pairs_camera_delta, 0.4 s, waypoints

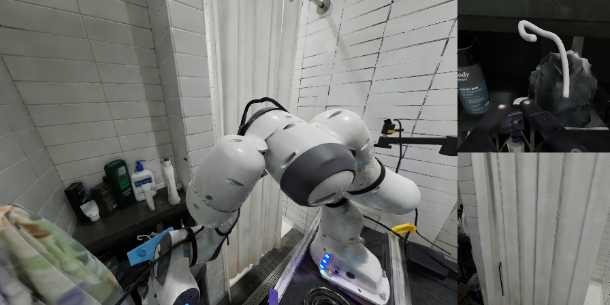R -307 384 591, -62 11 78, 74 -26 62, 61. Camera 575, -4 -94 -33

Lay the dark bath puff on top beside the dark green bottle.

position x=-28 y=-116 z=-61 rotation rx=-0.4 ry=-1.3 rz=-0.9 grip=-40
